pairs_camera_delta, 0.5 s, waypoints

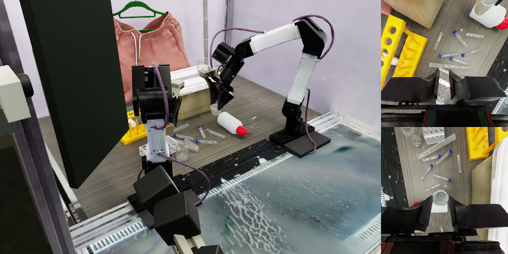R 102 -93 1313, -57 82 7, -51 -42 75, 45. L -70 -19 1232, 34 25 90, 89 23 -40, 26. Camera 723, 0 -85 -52

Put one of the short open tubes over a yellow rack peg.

R: position x=+1 y=-76 z=+1 rotation rx=-0.5 ry=+6.5 rz=+3.1 grip=-7 | L: position x=+4 y=-10 z=+24 rotation rx=+2.8 ry=+6.8 rz=+3.5 grip=-1
